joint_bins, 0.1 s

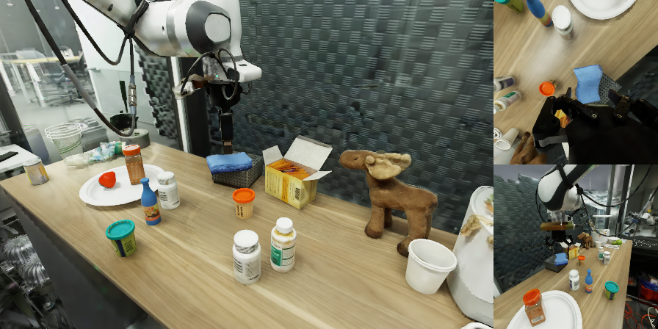R joints 10 42 0 -76 -1 118 52, 726 125 117, -1 0 -100, 66 75 -1, 83. Camera 317 -328 373, 65 62 -45, 68 -73 -2

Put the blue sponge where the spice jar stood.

128 131 128 127 128 132 128 255
